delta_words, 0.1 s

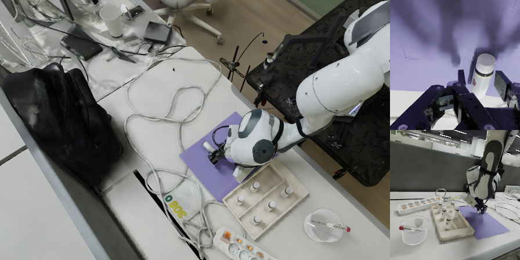R 89 1012 405, -32 88 36, -72 1 -69, 43. Camera 1041, 1 90 44, 100 -1 0

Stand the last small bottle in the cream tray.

R left 6 down 6 near 2 tipleft 1 close 40
